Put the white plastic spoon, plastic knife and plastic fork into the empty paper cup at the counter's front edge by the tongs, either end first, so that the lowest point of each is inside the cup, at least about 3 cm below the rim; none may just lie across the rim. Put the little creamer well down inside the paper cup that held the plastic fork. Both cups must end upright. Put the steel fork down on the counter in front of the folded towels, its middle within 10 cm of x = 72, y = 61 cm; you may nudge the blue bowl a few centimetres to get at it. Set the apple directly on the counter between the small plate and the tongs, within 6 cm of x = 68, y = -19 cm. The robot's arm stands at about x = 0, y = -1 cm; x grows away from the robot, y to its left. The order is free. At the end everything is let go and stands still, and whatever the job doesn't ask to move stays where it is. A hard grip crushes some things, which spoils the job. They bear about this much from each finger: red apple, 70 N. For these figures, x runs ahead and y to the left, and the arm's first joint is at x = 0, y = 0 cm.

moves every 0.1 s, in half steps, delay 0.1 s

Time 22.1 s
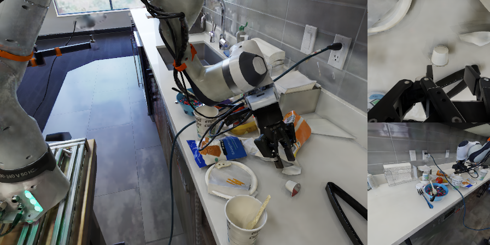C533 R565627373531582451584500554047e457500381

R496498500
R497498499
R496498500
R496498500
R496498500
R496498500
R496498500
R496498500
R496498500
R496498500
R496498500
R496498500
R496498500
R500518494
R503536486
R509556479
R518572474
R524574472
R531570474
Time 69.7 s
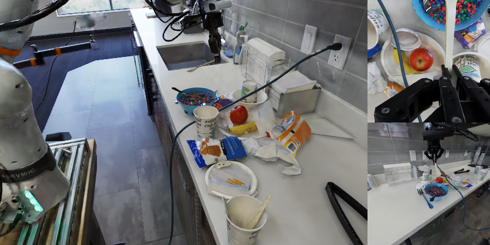C533 R529587478516597481531514594009e436496409

R498494490496504491492
R506498498496502491492
R510496503496502491492
R510492505496502491492
R508490505497502493492
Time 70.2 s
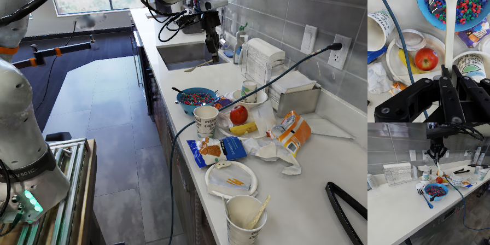C533 R528587476518596480532513594009e434493406

R507492506
R506494504
R505496502
R505498502
R505498502
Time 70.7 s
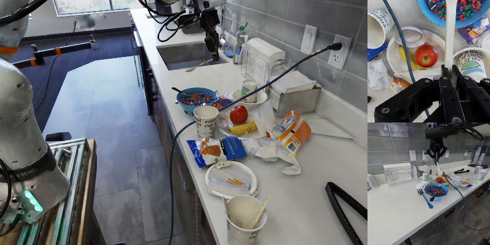C533 R528586477520596479533513593009e433493407

R503500503
hold
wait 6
R508502486497504499492e504502499
R529498440492512496492e507494485
R557494372485526489492e510482464
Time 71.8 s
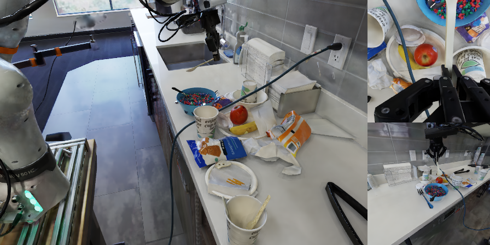C533 R530586476521595478535514593009e435492405

R580490291478542482492e512468440
R587484213474554476492e506454414
R549486272481542484492e496454427
R529476239480546480492e482444413
R510468202474554471492e467436401
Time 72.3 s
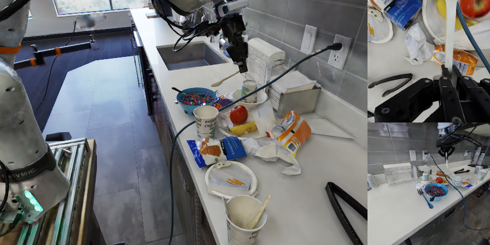C533 R549585434525587457561520577009e438490397

R490474267479542478492e466444421
R474472226478546474492e457440409
R454466195474550469492e444438401
R449472267480538475492e447448422
R428472245478538474492e437448417
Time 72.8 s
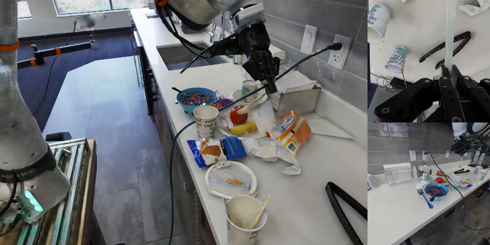C533 R553579380522571434586518548009e436483383

R408468242476538470492e425448419
R417478311483528477492e434458437
R400478307483526477492e426458440
R392476319482524475492e420460445
R385478323482522475492e417464450
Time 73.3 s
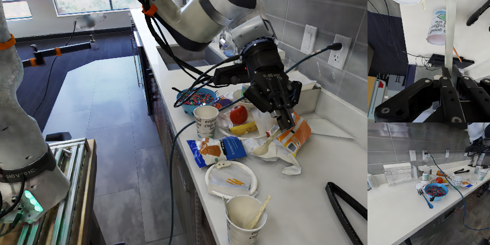C533 R543574337517556419596509526009e429477372

R389484352485518478492e422468457
R409490404492512484492e434474471
R436496460496504491492e447482484
R460500496
R474502510
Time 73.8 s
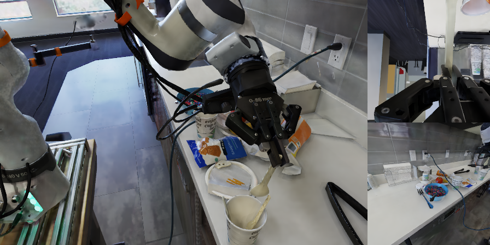C533 R531571316513547413599501515009e422474366

R478502510
R479502506
R477502502
R479502501
R485500501
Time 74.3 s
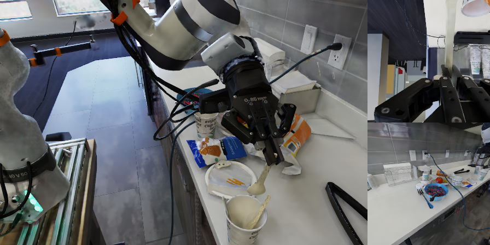C533 R529572317514547413599501516009e421473366

R492500501
hold
R503502501
R504504500
R506504500
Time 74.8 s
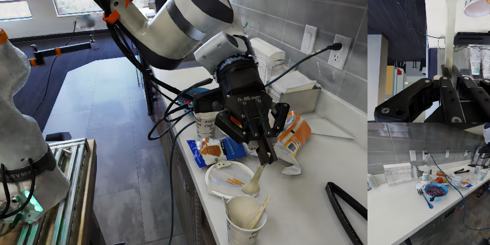C533 R528571317515548414599500517009e418473366

R504502500
R504502499
R504502499
R504502499
R504502499
R504502499
R504502499
R504502499
R504500500
R504500500
R504498500
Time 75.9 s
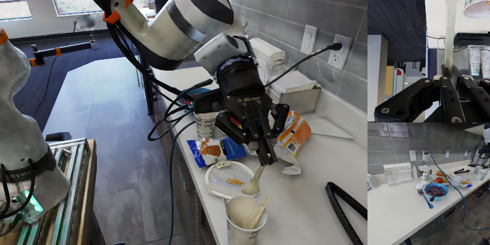C533 R528572317515548414599500517009e419473366

R504498500
hold
hold
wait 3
R502520499e513504501
R506572500e549518505
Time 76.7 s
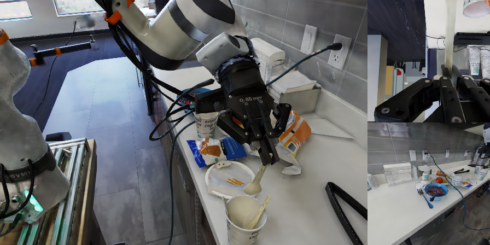C533 R528572317515548414599500517009e422474366

R511640500e593538510
R506698498e631558513
R497718497e640572514
R494682496e618566512
R500610496e573546507
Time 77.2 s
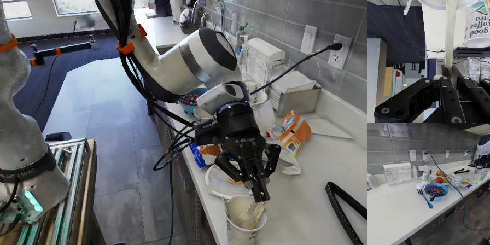C533 R527603318514548414598502517009e435480367

R509546496
R514504497
R510488498
R504490499
R495496498
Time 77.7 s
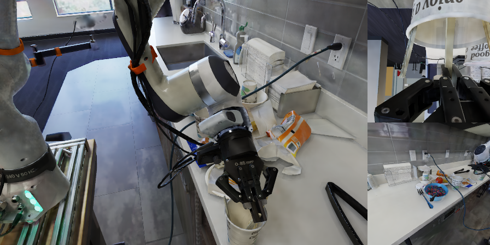C533 R529608317514548413599500517009e443485368

R491498499
R490500502
R490500502
R490500502
R492500501
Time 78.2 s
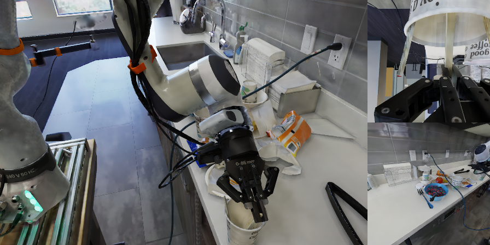C533 R529608317514548414599500516009e443485368

R494500502
hold
hold
hold
hold
